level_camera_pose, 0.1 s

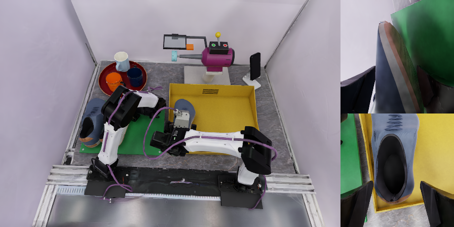R 60 789 352, 19 59 79, 98 -7 -18, 83. L -241 829 504, -85 31 42, 23 94 -24, 70. Camera 903, 1 86 50, 100 -2 0
R515697338519559579598493482083 L440707376415531542523594476070

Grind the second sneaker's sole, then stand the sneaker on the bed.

L438709376414532541525595479032
